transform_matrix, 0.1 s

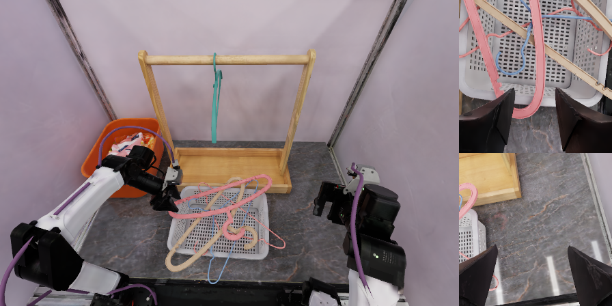R 208 -342 298, 86 -11 -49, -16 -98 -7, 85. L 255 141 196, -1 -76 -65, -99 -6 9, 48. Camera -116 -66 849, 68 4 -73, 4 -100 -2
right matrix: 0.479 -0.161 0.863 0.208 -0.141 -0.984 -0.105 -0.342 0.866 -0.071 -0.494 0.298; gripper: 0.085
left matrix: 0.104 -0.995 -0.009 0.255 -0.642 -0.060 -0.764 0.141 0.759 0.085 -0.645 0.196; gripper: 0.048

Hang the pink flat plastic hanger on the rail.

right matrix: 0.478 -0.161 0.863 0.208 -0.141 -0.984 -0.106 -0.342 0.867 -0.071 -0.494 0.298
left matrix: 0.070 -0.996 -0.061 0.250 -0.668 -0.001 -0.745 0.143 0.741 0.093 -0.665 0.183; gripper: 0.047
